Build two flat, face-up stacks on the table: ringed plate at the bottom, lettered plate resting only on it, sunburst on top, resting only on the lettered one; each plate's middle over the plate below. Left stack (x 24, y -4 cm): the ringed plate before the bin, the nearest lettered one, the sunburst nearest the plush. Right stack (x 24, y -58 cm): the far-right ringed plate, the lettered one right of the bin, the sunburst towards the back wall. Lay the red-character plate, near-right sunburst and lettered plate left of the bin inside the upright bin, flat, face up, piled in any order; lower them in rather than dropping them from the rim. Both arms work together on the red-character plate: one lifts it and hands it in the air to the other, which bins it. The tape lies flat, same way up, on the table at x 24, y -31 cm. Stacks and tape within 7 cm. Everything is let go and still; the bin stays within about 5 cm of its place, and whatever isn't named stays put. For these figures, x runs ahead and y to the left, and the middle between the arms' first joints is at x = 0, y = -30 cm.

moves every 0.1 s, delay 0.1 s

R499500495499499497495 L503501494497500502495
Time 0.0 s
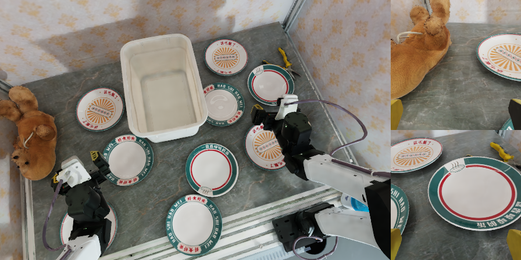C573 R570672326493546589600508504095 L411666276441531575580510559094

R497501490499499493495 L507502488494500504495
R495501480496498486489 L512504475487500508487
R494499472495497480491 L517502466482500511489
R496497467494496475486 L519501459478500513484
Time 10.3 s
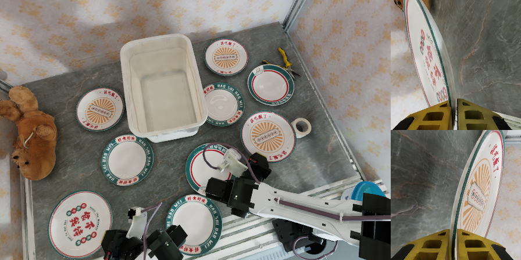C573 R555667281542554573525416548005 L441665225418551526548586482004

R499498502
hold
hold
hold
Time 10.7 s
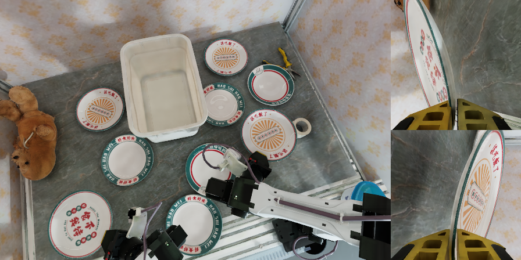C573 R554666281542552575524414546005 L441665225418551526548586482004

hold
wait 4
R495489503500497501496
R490478507500494501496
R482458513502489501496
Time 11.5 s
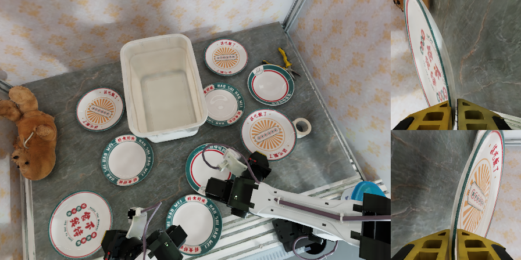C573 R553665282541552575522415547005 L441665224418551526548586482004

R476441518503486502496
R471432523505482501496
R468430526507480499496
R462436529507479498496
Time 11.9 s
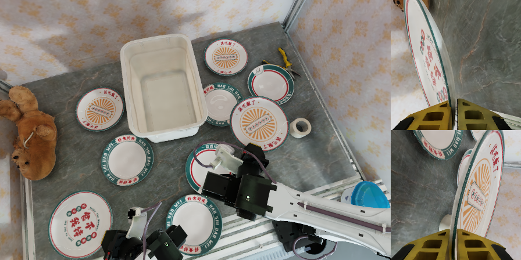C573 R544648286526552581517415549005 L441665224418551526548586482004

R453440531507478500496
R449449531506480503496
R449456529505482506496
R450464527503483508496
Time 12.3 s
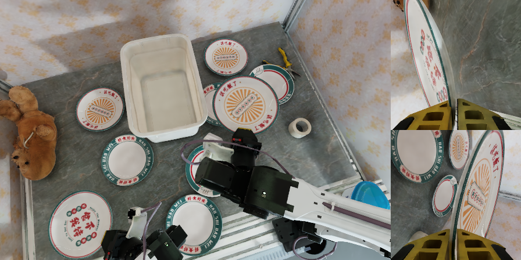C573 R533633293513548587502413548005 L441665224418551526548586482004

R457475521502486509496
R453481521500485510496
R448481523500484511496
R441477526499483513496
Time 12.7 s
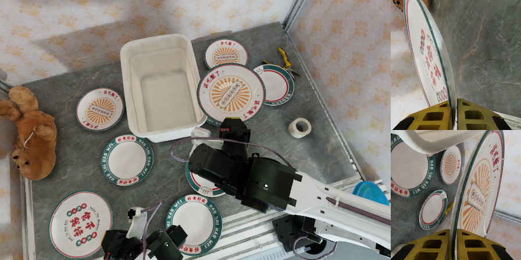C573 R525630298505550586492414550005 L441665224418552526549586483004

R447477522501486515496
R446477522500485516496
R444478523500484516496
R438478528499482516496
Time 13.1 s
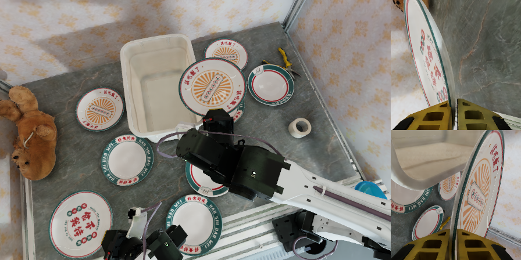C573 R516628302497554584486416553005 L441665224418552526549586483004

R445478523500484517496
R443478522500483517496
R442477522500483517496
R440476524501483518496
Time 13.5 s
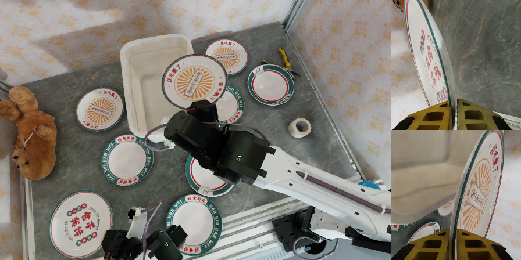C573 R504629308488559580479420556005 L441665224418552526549586483004

R444477521501483517496
R454478515502486517496
R456475514503487518496
R459474514503488518496
